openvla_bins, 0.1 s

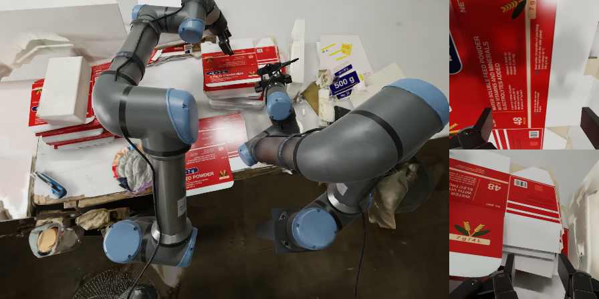R 188 -291 998, 8 -54 84, 94 -24 -24, 45. L 26 -431 1025, 43 24 87, -11 -94 31, 87. Camera 979, 0 -32 -95

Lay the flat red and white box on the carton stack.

129 134 127 128 128 128 133 126 131 135 128 128 128 254
